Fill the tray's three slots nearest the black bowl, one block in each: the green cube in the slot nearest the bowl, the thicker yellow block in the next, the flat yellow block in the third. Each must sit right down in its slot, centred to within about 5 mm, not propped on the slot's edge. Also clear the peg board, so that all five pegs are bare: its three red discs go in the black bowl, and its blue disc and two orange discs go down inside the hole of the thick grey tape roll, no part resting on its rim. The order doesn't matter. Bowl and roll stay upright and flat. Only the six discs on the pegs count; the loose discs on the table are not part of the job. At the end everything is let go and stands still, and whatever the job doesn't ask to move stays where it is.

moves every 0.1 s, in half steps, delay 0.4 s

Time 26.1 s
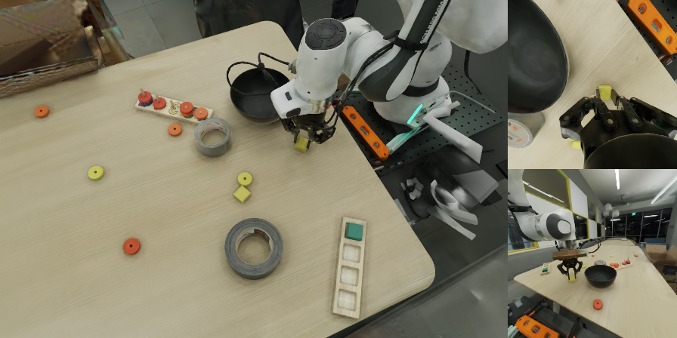C563 R531697370500600500590500456029e595545410

R500472500
R505448490500496500490
R511424480502494499490
R519418457500492500490
R525422441501492502490
R535438427501490502490
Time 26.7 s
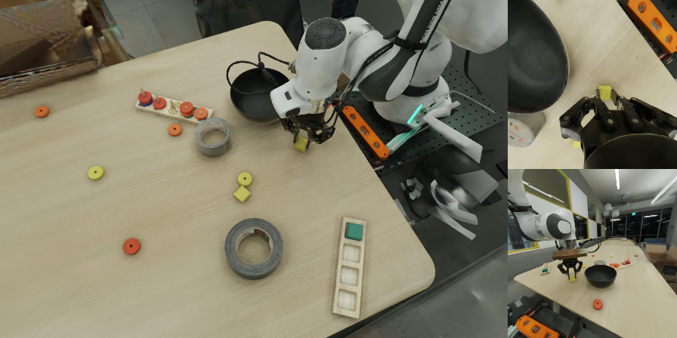C563 R530697369500600499590500456029e596545410

R540452421502490499490
R540466418502492499490
R539474416500492497490
R536482416502492496490
R534488415502492496490
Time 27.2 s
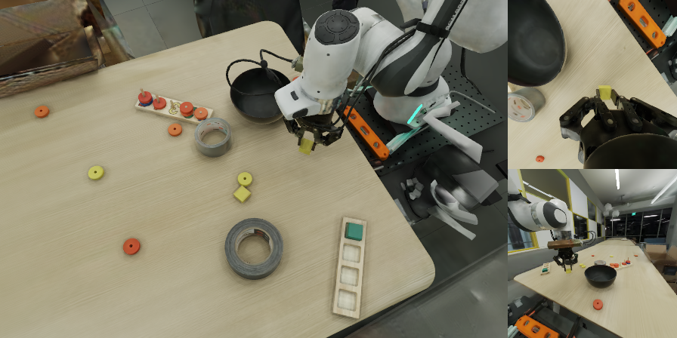C563 R532687361499600500591500459029e603544415

R532494414505492496490
R532498412505492496490
R532502412505492496490
R532502412505492496490
R531502410505492496490
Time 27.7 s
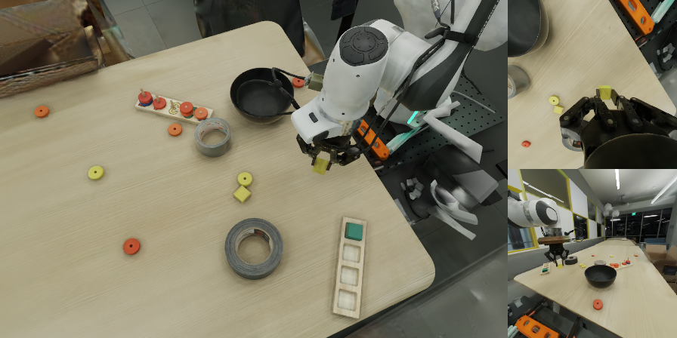C563 R539682344499600498594501465029e604544413

R531502410505492496490
R531504410505492496490
R529506411505492496490
R529508411505492496490
R529510411505492496490
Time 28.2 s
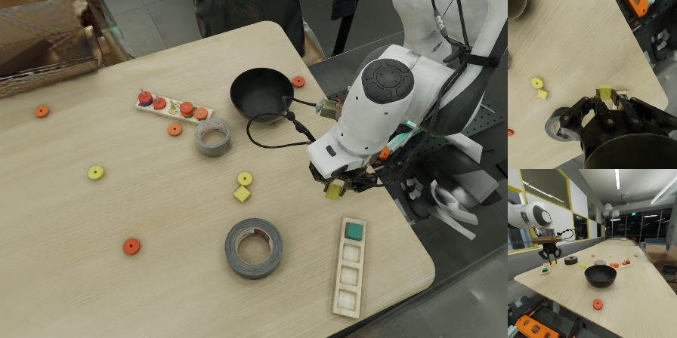C563 R544682327498600498595501470029e599545405

R527514415505492496490
R524516424506494498490
R519516439506494498490
R512522455504494499490
R505526469506496500490
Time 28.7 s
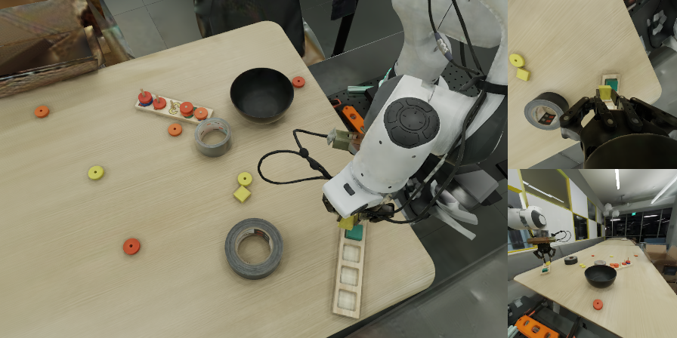C563 R550682310499600498597500475029e595546395

R502526477506496500490
R500524482504496502490
R498520483503496503490
R497512487503496503490
R496512493
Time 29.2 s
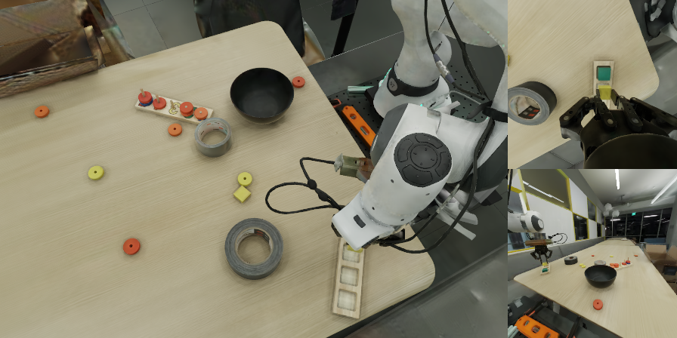C563 R554686300501600498597498477029e591549387

R496514495
R495516497
R496516498
R496510498
R496506498
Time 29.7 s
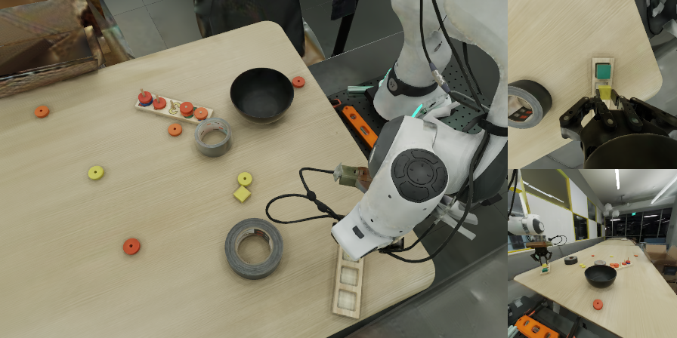C563 R555690298502600499597498478029e588550383

R496500498
R496498498
R494498500
R494498500
R496498498
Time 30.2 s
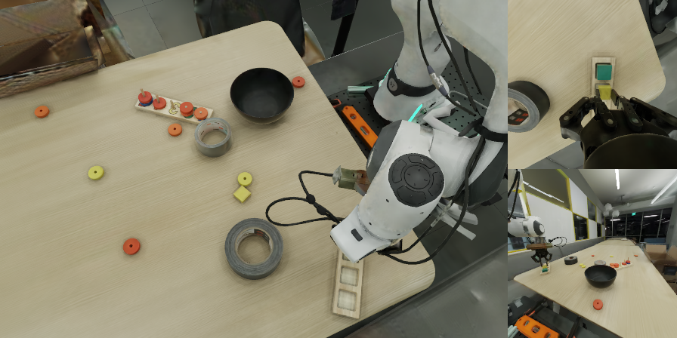C563 R555692298502600500597498478029e587551382

hold
hold
hold
hold
hold
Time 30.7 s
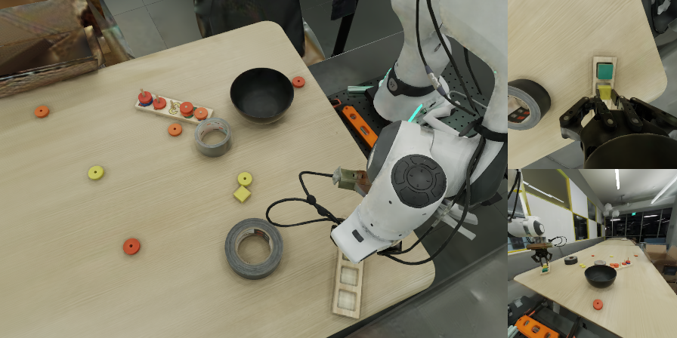C563 R554692297501600500598499479029e587551382

R500506503
R498512501
R498518501
R497520500
R499518498
R496518498
R496516498
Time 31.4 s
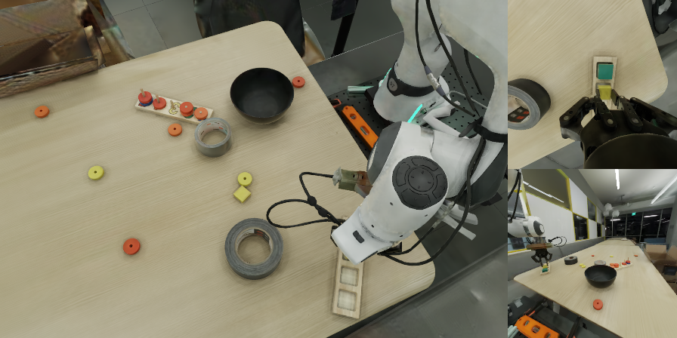C563 R554693297501600500598499479029e587552381

R496512498
R496508498
R496504498
R496500498
R496500498
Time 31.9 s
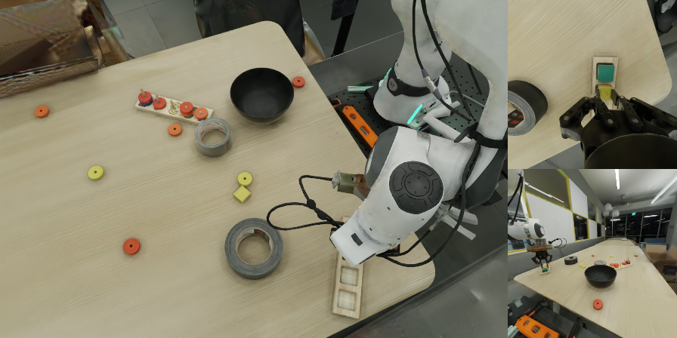C563 R555696298501600501598499479029e586553379

hold
hold
hold
hold
R501500502500500500524
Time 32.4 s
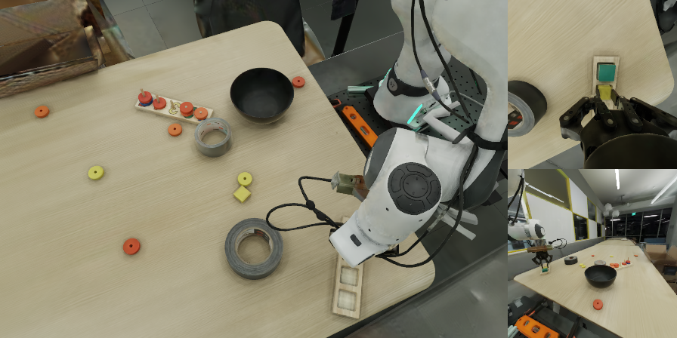C563 R554697297501600500598499479029e585553379

R501500502500500500524
R500500503500500500524
R500500503500500500516
R500500503500500500506
hold
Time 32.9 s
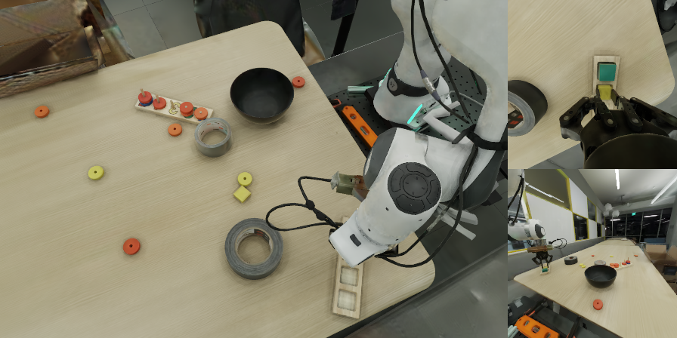C563 R554697297501600500598499479033e585553379

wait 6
R501478502
R501456502
R487434509500506500500
R473418521500512500500
R452420536502516499500
R437432547502520499500
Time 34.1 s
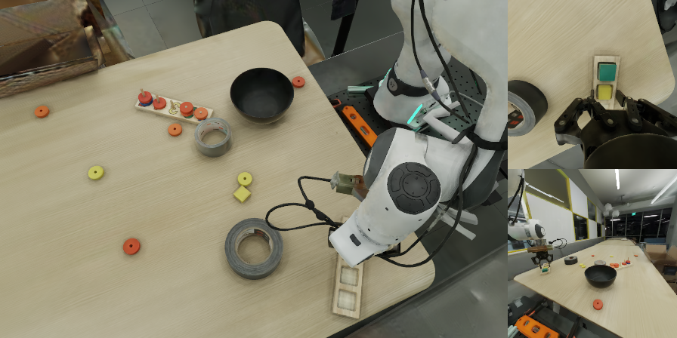C563 R554696297500600500598500479052e586553379

R431450555502522496500
R428466557500522494500
R429476559500520494500
R431482557500518494500
R432484556502516493500
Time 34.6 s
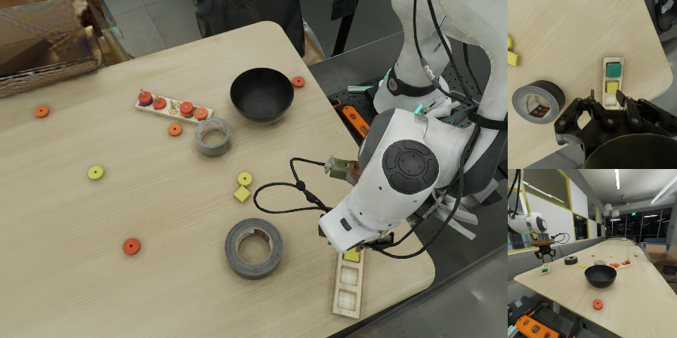C563 R545686300498600499596502472052e588550386

R431486555502516493500
R428486552499516493500
R426484549499516493500
R424486547499516493500
R425488544499516493500
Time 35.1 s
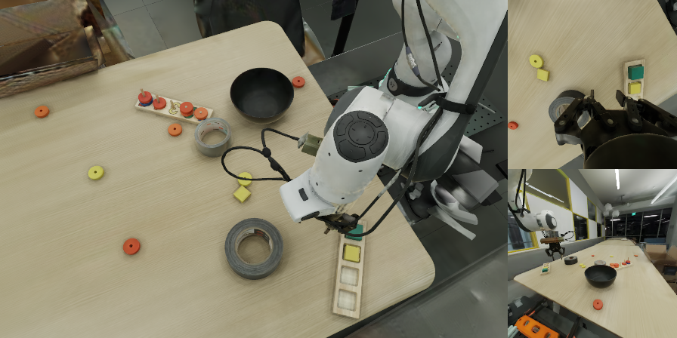C563 R530684310497600500591503459052e586549389

R425494541499516493500
R422498538499516493500
R419504538499516493500
R422508536499514493500
R443508523498510491500
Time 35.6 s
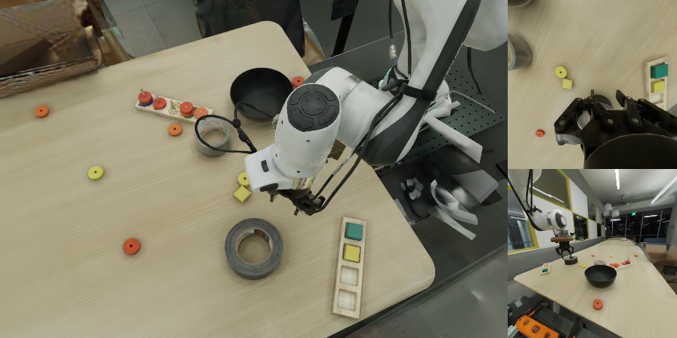C563 R515682321497600500585503448052e584549391

R452510518498508491500
R458510513498506491500
R461510510499506493500
R464510510499506493500
R473506505499504493500
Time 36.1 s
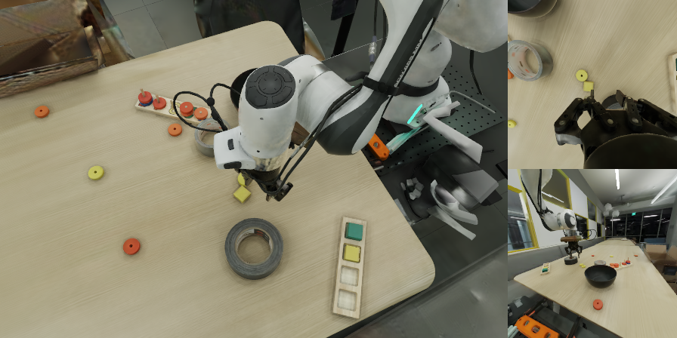C563 R501683330497600500579503438052e579551391

R480508501499502493500
R485510497498502491500
R486512496498502491500
R486514499496502493500
R484514500498502494500
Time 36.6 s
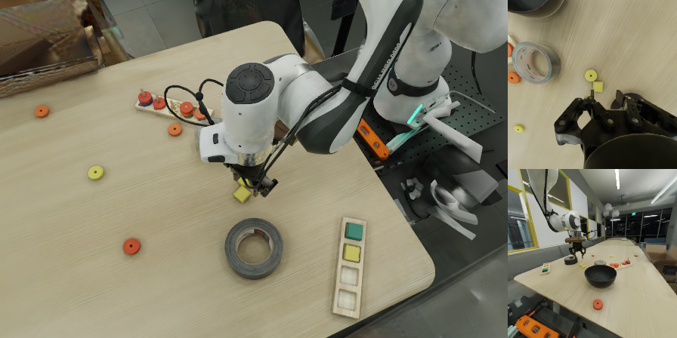C563 R495685333497600501576503435052e576552390

R483514499498500494500
R486510496
R488506492
R491502489496498495500
R492500491496498495500
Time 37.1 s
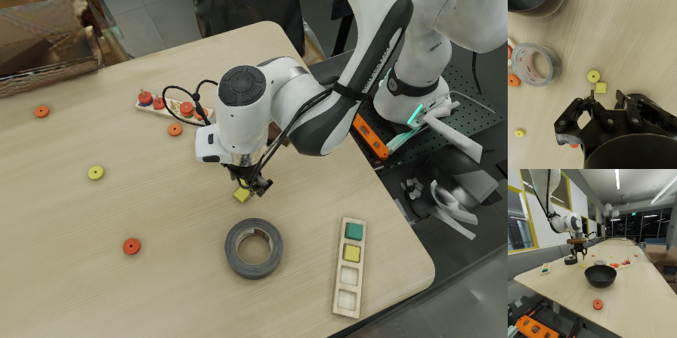C563 R493688334498600502574502433052e574553389

R492498491496498495500
R492500491496498495500
R493500492
R499500496
hold
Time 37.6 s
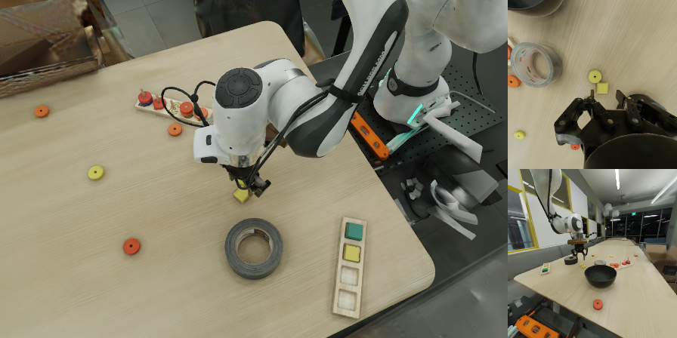C563 R493689335499600502574502433052e573554388

R506500498
R504498499
hold
hold
hold
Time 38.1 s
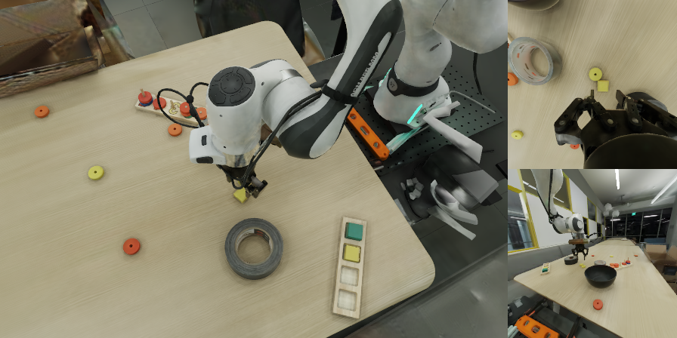C563 R491689334500600500574500433052e572554388

hold
R501516502
R501528502
R501530502
R499534498
R496534498
R495532497
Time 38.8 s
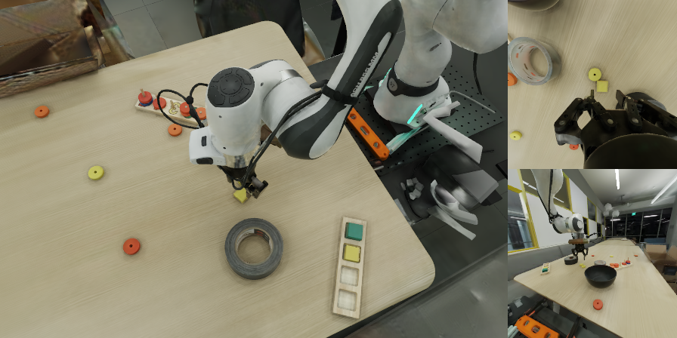C563 R492689334501600500574500433052e571555388

R495530497
R493526495
R493522495
R493520495
R493520495
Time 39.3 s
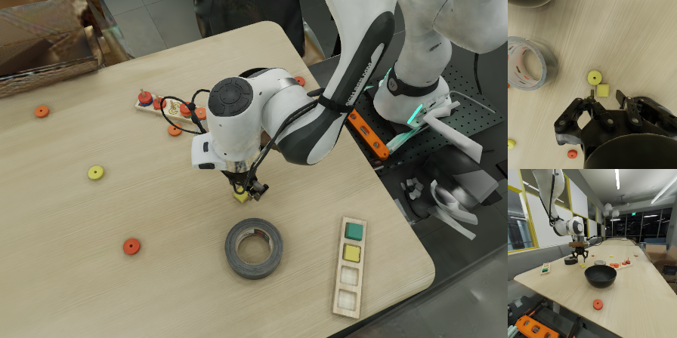C563 R493694334502600501574499433052e569556386

R493516495
R493512495
R493506495
R493504495
R496502498
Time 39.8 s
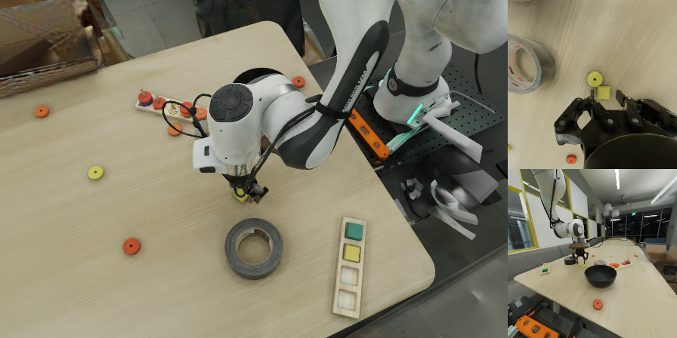C563 R493698334502600501574499433052e567558385

hold
hold
hold
hold
hold
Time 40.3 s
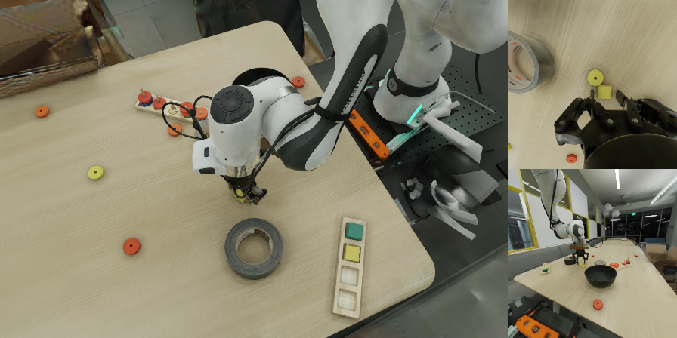C563 R492698334501600500574500433052e567558384

R504500502
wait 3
R501498502500500500460
R500498500500500500460
R500498500500500500460
R500498500500500500461
R500498500500500500470
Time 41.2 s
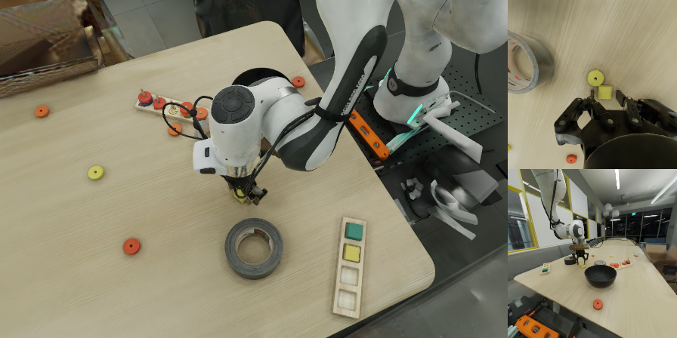C563 R492699334501600500574500433051e567558384

R500498500500500500470
R500498500500500500470
hold
hold
hold
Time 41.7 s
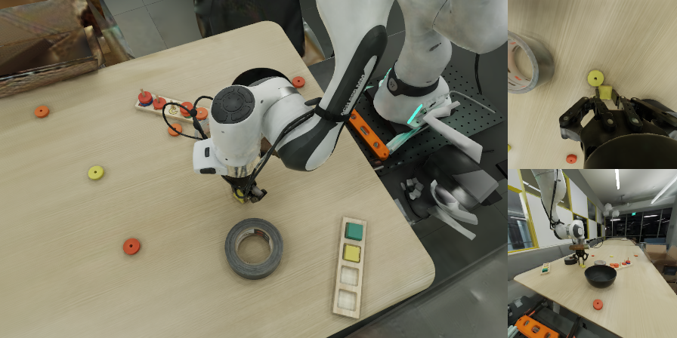C563 R492699334501600500574500433031e567558384

hold
R500484500
R500470500
R509444495500494500490
R518424490500490500490
R538418477502486499490
R555422468502484499490
R571438460504482499490
R581454456504482499490
R583470455507482499490
R581480456507482499490
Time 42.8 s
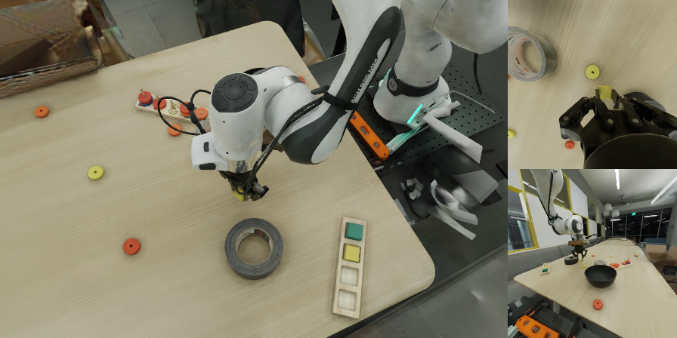C563 R493689330500600498577499436031e571555387

R578488456506484500490
R577492454507484502490
R577494454507486502490
R576496453507486502490
R574498451507488502490
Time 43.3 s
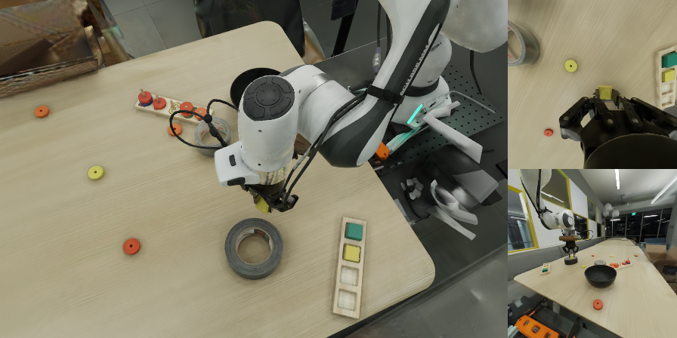C563 R507681319501600497584498446031e579551389

R573498453508488503490
R572498451508488503490
R572500451507488505490
R570502450505488503490
R569504448505488503490
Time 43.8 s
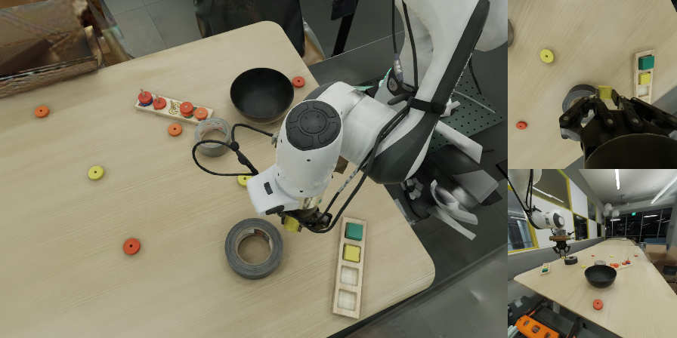C563 R521681308502600497590497457031e582550388

R568510447505488503490
R565514444507488505490
R561524442507488505490
R554530443505488503490
R536530450505492503490
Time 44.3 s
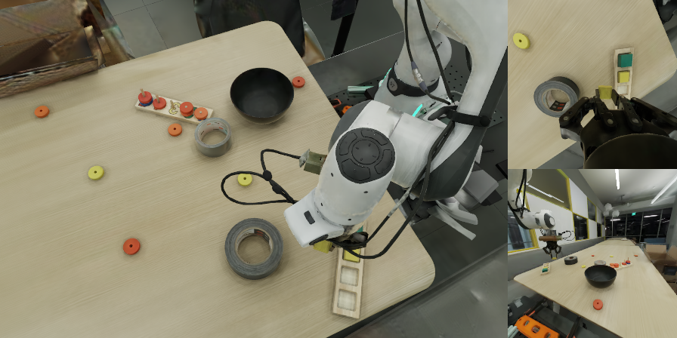C563 R536680297502600497594497467031e585551385

R519538457504494505490
R508542464504496505490
R502544469
R502542472
R500536473501500504490
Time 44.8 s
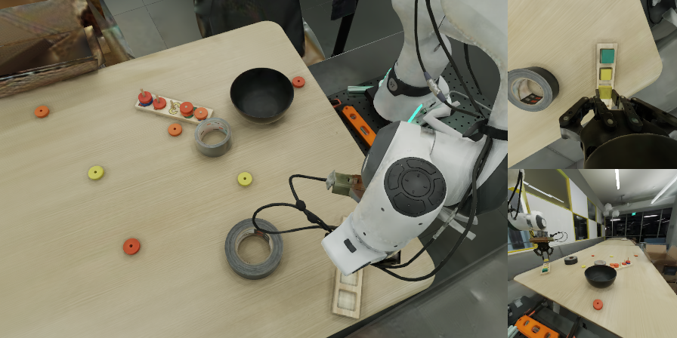C563 R549682290502600499597497476031e587551382

R499528474
R497526479
R494526481
R491528484504502505490
R491528484504504505490
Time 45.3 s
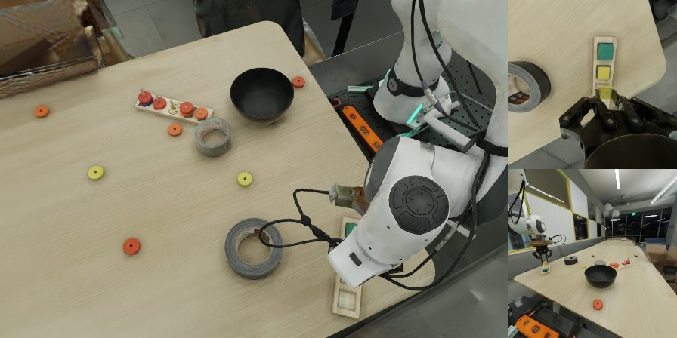C563 R552688287502600499598498479031e584554378

R491524484504504505490
R491518484502504506490
R491514484502504506490
R493512485502504506490
R493510485
